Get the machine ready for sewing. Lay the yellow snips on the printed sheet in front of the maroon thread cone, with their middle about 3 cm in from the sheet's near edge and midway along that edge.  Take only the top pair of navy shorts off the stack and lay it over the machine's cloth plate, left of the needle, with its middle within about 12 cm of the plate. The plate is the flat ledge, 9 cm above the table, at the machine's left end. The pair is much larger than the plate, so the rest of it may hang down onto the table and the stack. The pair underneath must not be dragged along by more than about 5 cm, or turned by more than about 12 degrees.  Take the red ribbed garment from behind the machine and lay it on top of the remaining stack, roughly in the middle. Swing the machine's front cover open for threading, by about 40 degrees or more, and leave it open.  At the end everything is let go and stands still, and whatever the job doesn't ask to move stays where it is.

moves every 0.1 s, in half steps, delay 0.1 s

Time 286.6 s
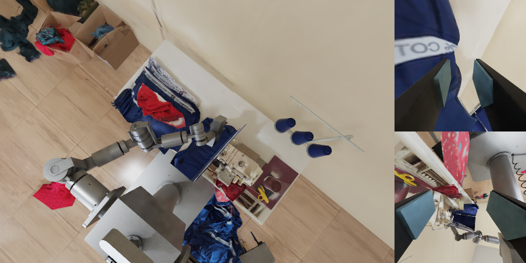C583 R567796143466567566411500455069e564718047 L542801295546580539527446579029e445741265

hold
hold
hold
hold
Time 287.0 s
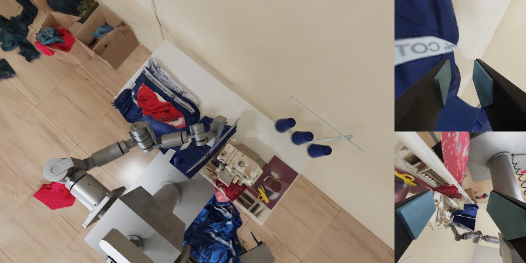C583 R567796143466567566411500455069e564718047 L542801295546580539527445579029e446741265

hold
hold
L494490498
L488482495
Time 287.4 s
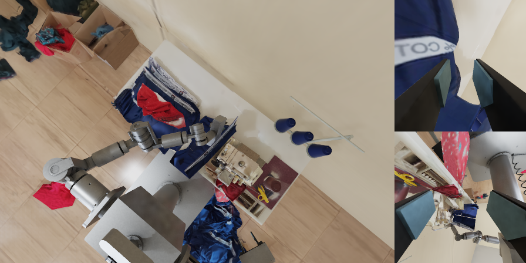C583 R567796143466567566411500455069e564718047 L542800295546580539527446579029e445741265

L483472491
L477462488
L471456490498500498530
L465454491498500498530
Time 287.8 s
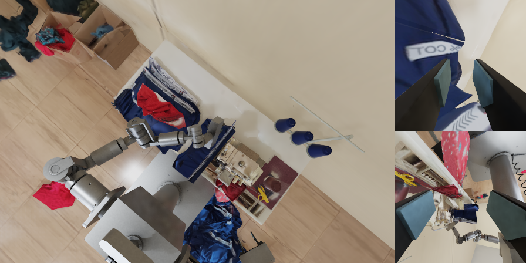C583 R567796143466567566411500455069e564718047 L537793292546580538528446580044e440743272

L444446495496500496516
L428438498495500492500
L421438504495500490500
L422438502495500492500
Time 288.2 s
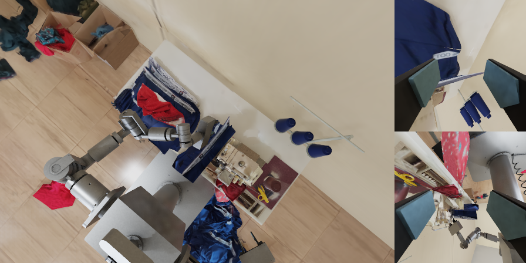C583 R567796143466567566411500455069e564718047 L525782290549580536526448581059e433746281

L422438502493500491500
L422436502493500489500
L420438501495498492500
L420438501495498492500
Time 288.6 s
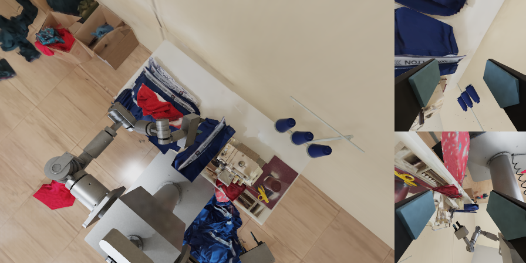C583 R567796143466567566411500455069e564718047 L505768290554578531522451584059e421747291

L422436502495500490500
L422436502495500490500
L458464503497500494500
L492490503
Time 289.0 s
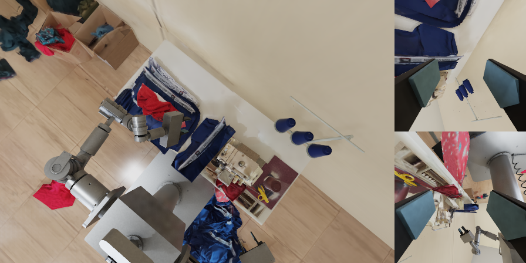C583 R567796143466567566411500455069e564718047 L491757290558576528520453586059e415746296

hold
hold
hold
hold
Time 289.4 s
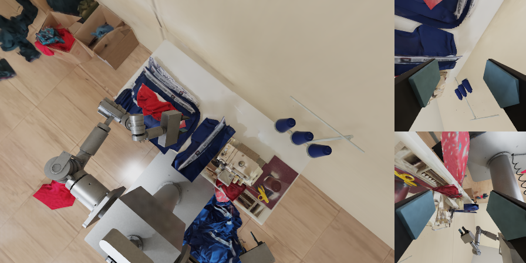C583 R567796143466567566411500455069e564718047 L490756290558576528519453586059e415746297

hold
hold
hold
hold
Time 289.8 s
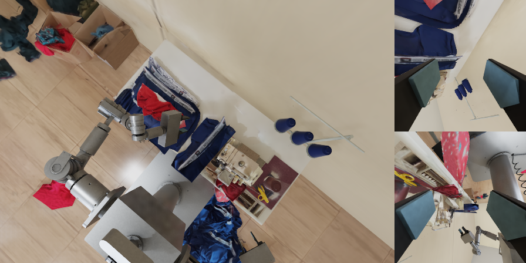C583 R567796143466567566411500455069e564718047 L490756290558576528519453586059e415746297

hold
hold
hold
hold
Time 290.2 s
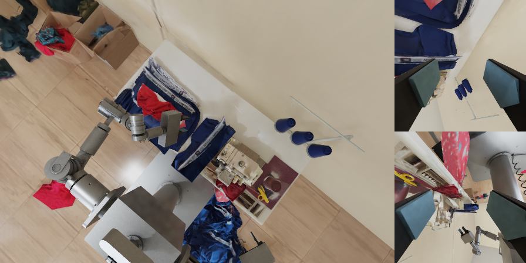C583 R567796143466567566411500455069e564718047 L490756290558576528519453586059e415746297

done
